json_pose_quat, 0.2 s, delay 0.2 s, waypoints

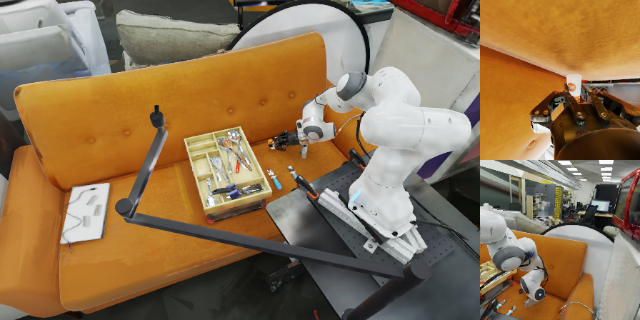R 618 -38 36, 60 60 -52, -71 71 0, 30. Camera -259 655 1265, 55 -31 -78, -49 -87 0
{"arm": {"position": [0.618, -0.038, 0.036], "rotation": [0.453, -0.335, 0.805, 0.187], "gripper": 0.030}}

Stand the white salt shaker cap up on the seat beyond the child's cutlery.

{"arm": {"position": [0.615, -0.030, 0.027], "rotation": [0.442, -0.345, 0.806, 0.192], "gripper": 0.000}}
